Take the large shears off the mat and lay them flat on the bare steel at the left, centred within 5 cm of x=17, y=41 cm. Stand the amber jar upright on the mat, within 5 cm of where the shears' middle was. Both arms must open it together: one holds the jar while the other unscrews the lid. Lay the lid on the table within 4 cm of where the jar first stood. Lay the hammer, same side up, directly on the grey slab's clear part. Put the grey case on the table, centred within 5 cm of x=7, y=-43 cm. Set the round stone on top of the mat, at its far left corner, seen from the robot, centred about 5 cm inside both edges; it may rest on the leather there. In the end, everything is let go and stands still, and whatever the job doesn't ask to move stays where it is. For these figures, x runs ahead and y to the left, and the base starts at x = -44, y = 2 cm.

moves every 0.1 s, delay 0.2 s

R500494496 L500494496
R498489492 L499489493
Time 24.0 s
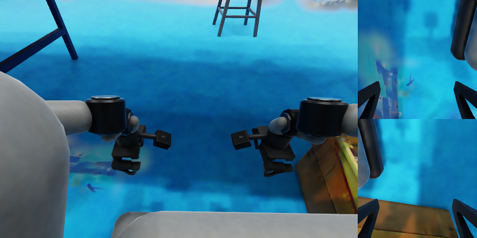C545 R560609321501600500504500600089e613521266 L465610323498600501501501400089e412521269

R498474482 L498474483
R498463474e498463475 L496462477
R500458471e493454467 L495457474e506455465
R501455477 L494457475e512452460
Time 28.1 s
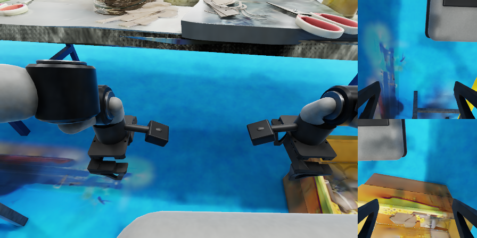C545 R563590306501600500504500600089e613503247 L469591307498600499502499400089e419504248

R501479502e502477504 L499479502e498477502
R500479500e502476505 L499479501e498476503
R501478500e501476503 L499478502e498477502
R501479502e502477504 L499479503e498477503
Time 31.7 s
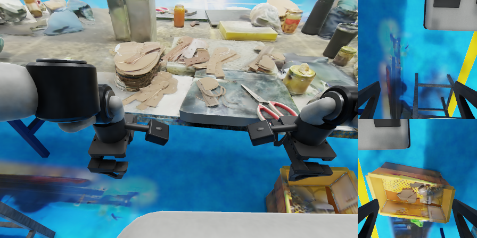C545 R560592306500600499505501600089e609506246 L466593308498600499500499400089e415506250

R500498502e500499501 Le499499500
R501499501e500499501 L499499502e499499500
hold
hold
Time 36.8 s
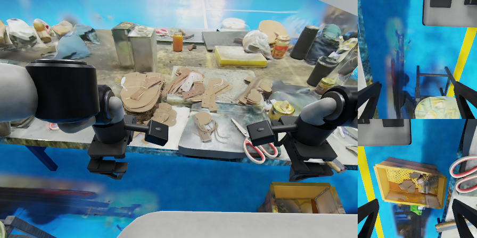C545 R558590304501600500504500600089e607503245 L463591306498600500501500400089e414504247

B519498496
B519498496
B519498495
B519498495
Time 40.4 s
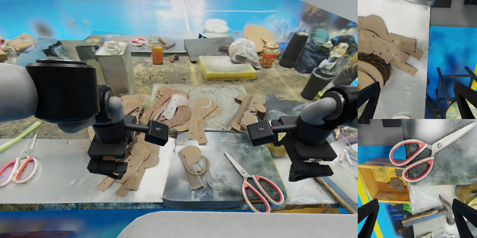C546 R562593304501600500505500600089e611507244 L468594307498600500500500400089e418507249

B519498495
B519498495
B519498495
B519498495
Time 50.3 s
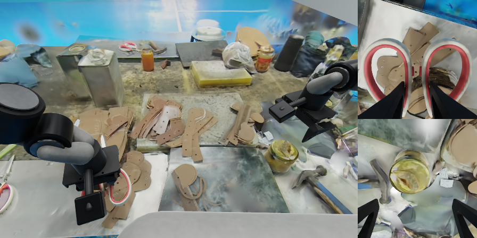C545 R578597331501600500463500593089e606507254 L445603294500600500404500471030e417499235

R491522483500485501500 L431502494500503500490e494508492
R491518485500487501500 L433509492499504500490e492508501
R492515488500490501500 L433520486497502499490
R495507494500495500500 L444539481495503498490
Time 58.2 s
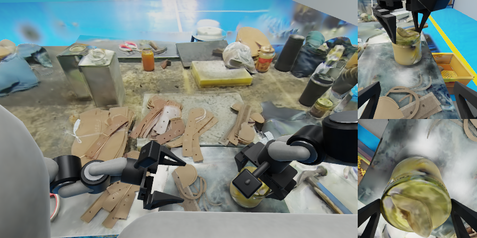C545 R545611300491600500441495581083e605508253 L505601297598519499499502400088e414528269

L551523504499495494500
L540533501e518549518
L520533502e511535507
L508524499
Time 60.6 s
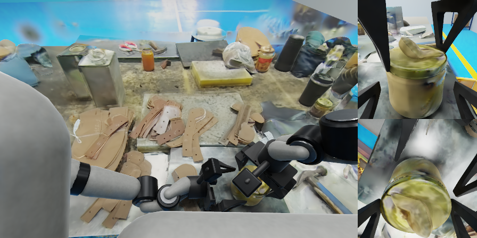C545 R545611300492600500441495581083e603505254 L540616300599508507507501400088e428560284

L512500503
L511500503
L507500502499500500460
L503500502499500500460e499504497
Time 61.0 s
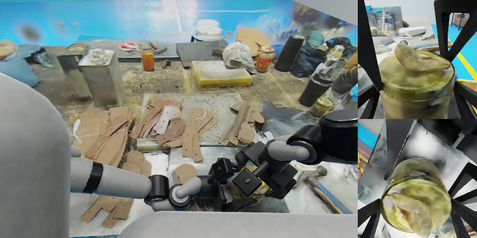C545 R545611300492600500441495581083e603505254 L546616301599508507507501400088e431563286

L501500500499500500460e498503497
L500500500499500501460
R499499499 L499500499499500501460
hold
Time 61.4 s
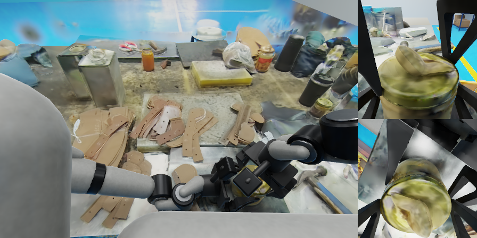C545 R546611300493600500441495581083e603505254 L547616302599508507507501400084e432564286

hold
hold
hold
hold
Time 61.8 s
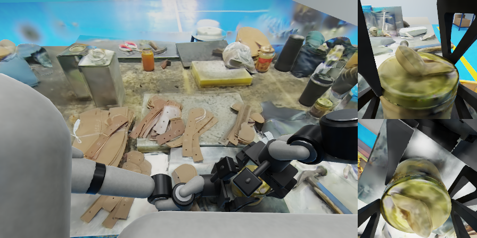C545 R546611300493600500441495581083e603505254 L547616301599508507507501400084e432564286

R500499500500495501490
R500499500501489501490
R499499499502478501490
R500499499503471500490
R500499499503468500490
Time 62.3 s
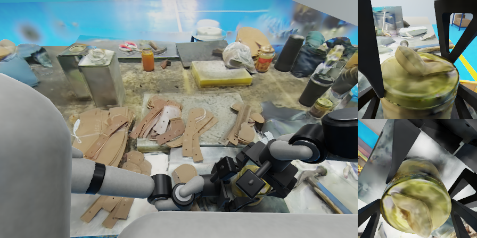C545 R546611300491600500430494571083e602505254 L547616301599509507507500400084e431564285

R500499499503467500490
R499498499503467501490
R499498499503467501490
R499498500503467501490
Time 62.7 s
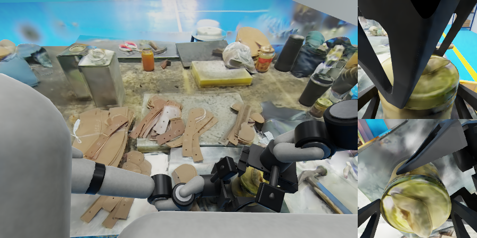C545 R547611300492600500406492533083e601503255 L547616301599509507507500400084e431564285

R500498500503467500490
R499498500503467500490
R499498500503467500490
R499498500502468501490
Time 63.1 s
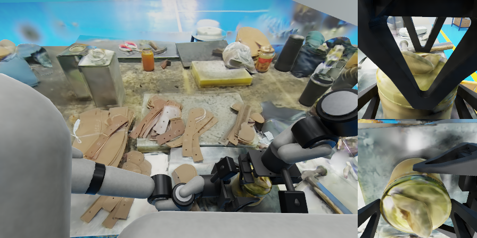C545 R547611300492600500401492486083e599503259 L547616301599509507507500400084e431564285

R499498501502468501490
R498498500501476500490
R499498499501484500490
R499495500501492500490e502501499
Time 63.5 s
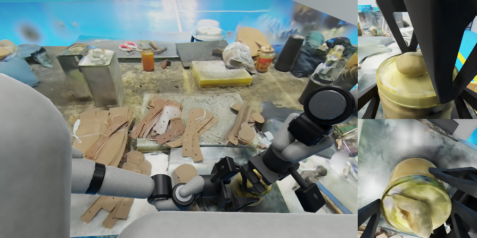C545 R548611300492600500415493447083e597503263 L547616301599509507507500400084e431564285

R499491500500497500490
R499488499
R499485500
R499484499
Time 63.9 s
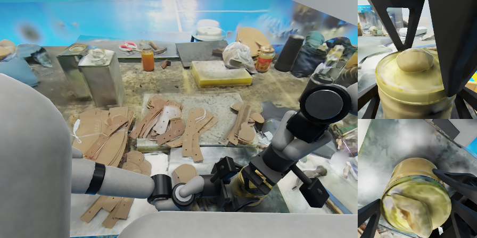C545 R548609300493600499419494441083e597502263 L547616301599508507507500400084e431564285

R499485502
R500490502
R499494502
R499497501
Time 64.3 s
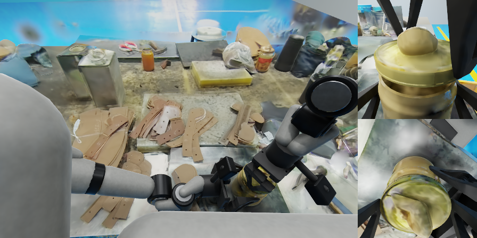C545 R548605300492600499419493441083e597501261 L547616301599508507507500400084e431564285

R499497501
R499497501
R499497501
R499497501
R499498501
R500498500
hold
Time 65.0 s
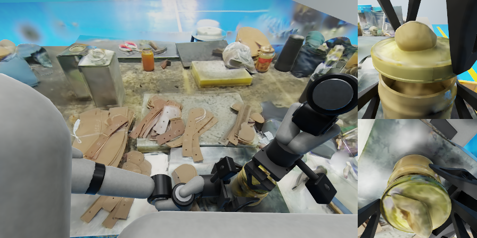C545 R548605300492600499419493441083e597501260 L547616301599508507507500400084e431564285

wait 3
R504497504 L501500500500500500514
R509494507 L501499500500500500506
R520494517501511499490 L500499500500500500505
R531495525501522498490
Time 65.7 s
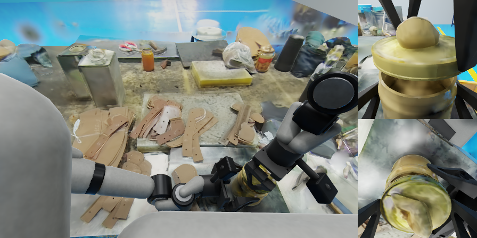C545 R548603300491600498420491440083e598500259 L547616301599509507507500400086e431564285

R533497527501532498490 L496497498
R531498526501538498490 L491496498
R531499526501540498490 L485496498
R533501524500540497490 L483494496
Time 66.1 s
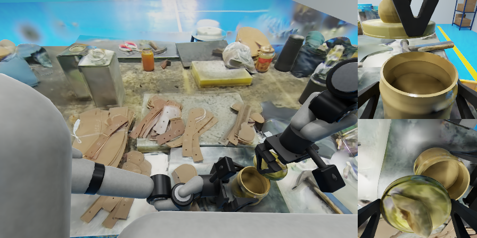C545 R559602309492600501403493477083e599500256 L545617302599509508508500400088e430563285

R532504523499541497490 L477489496
R531508522499541498490 L471485496
R530515519498540498490 L462482495
R529522515497540498490 L455480494
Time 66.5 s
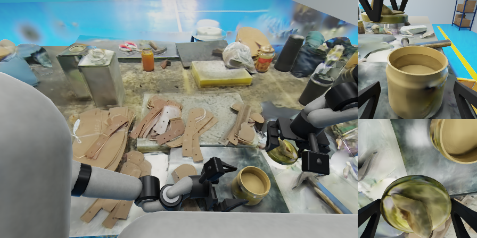C545 R570602319496600505406494533083e600501255 L536614300599509507507499400088e424557282

R524528512497540499490 L453480491e473467473
R520532510497540499490 L453481489e475468471
R515535506496540499490 L454482486
R510536503496540500490 L454483485
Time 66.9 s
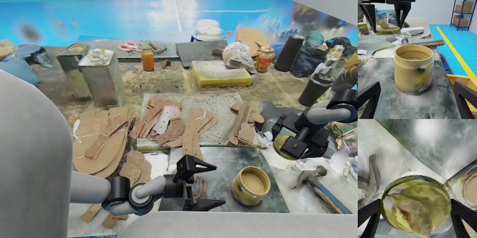C545 R580611325499600505440496580083e601505258 L518607297599508507508499400088e415545274

R506539501497533500490 L455481485
R506542500497526500490 L455481486
R503536498498514500490 L455481486
R502529497498505500490 L454481486
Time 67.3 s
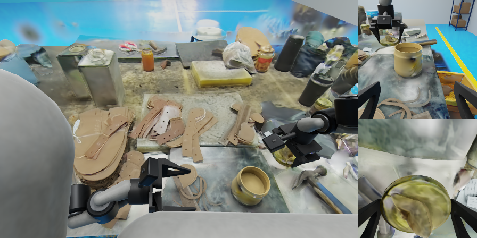C545 R583626327500600502484498599083e602512264 L500601291599509507507499400088e409533263

R502520498 L456483487
R503516500e502513505 L457486489
R502509500500501499514e503508502 L469489492
R504505497499501499509 L479492495
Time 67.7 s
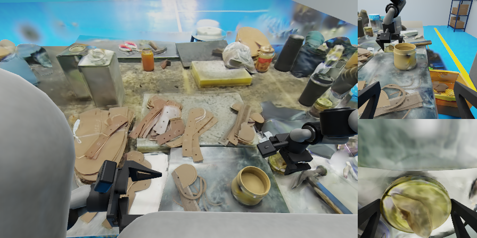C545 R582634327499600501488499599083e602518269 L483595285599508506506499400088e407523253

R504502496499501499508 L491494498
R503502497 L497497500
R503502497 L500498500
R503502497 L500498500
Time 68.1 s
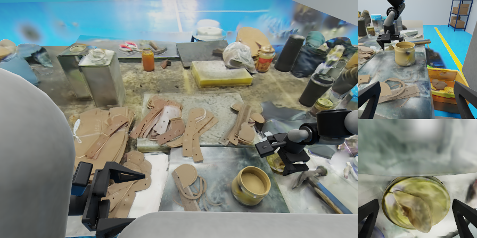C545 R583635328499600501489499599090e602520269 L477593284599509507507500400088e407520249

R503502498 L500498500
R502501498 L500498500
L500498500
hold
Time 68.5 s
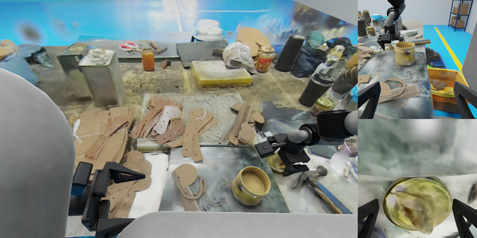C545 R583635327499600501489499599090e603520269 L477593284599508507507500400088e407520249

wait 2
R500492500
R500485500
R501472499499509504500
R501462500498518509500
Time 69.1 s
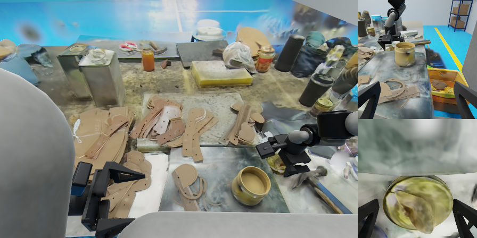C545 R583634326500600500489500599090e603518267 L477593284599508507507500400088e407520249

R509462495498527514472
R514466489499532517472
R521475480500534517484
R523480479502533517500
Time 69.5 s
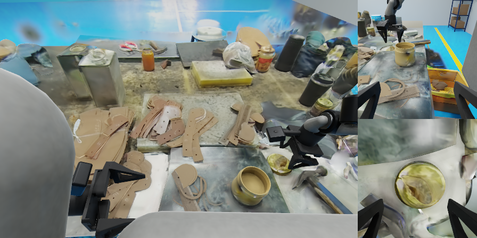C545 R585620324481598500522504597060e606513257 L477593284599508507507500400088e407520249

R523486479504533517500
R523489479506533516500
R523492478507532515500
R523494476508532515500
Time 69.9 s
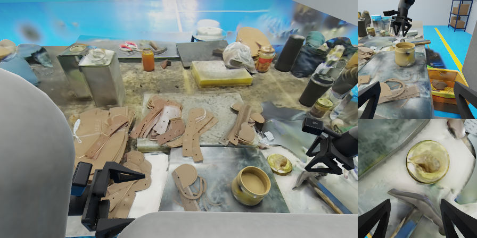C545 R595614315463591519563509577061e608508241 L477593284599508507507500400088e407520249

R522496479510531513500
R521496480510529511500
R515497486508521507500
R510497492505514504500
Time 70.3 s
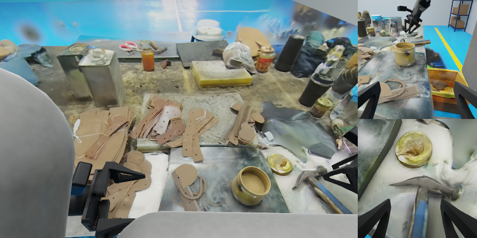C545 R604613305462579547588515545061e607506229 L477593284599508507507500400088e407520249

R503497499503507503500
R498496503502502502500
R498497503
R497497503
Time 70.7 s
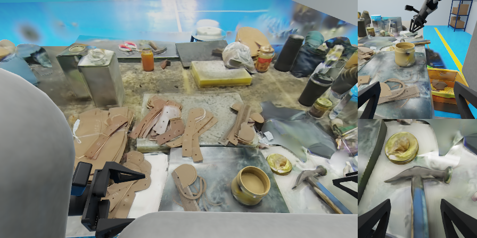C545 R607613303466576555592517535061e605505226 L477593284599508507507500400088e407520249

R498497503
R498498503
R498498503
R499499501
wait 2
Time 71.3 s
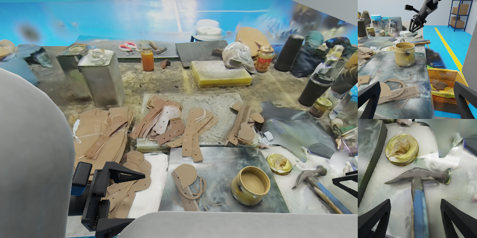C545 R607613303465576556592517535061e606506227 L477593284599508507507500400088e407520249

R497504502
R495508503500499500500
R492522504500497500500
R491533505500497499500
R495535501498497499500
R496530500
